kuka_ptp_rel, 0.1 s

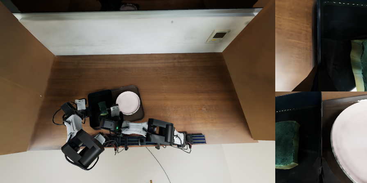R joints 78 122 76 -15 42 61, 204 195 59, 72 23 -65, 19 -97 -14, 2. L joints 45 75 34 -33 18 29, 213 382 57, 41 -4 -91, 22 -97 14, 3. Camera 21 32 913, 36 -1 -93, -3 -100 0

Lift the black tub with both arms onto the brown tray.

R: PTP_REL {A1 -0.02, A2 0.34, A3 -0.18, A4 0.51, A5 -0.01, A6 -0.01}
R: GRIP(0.0)
L: PTP_REL {A1 0.06, A2 0.56, A3 -0.28, A4 0.79, A5 0.07, A6 0.06}
L: GRIP(0.0)
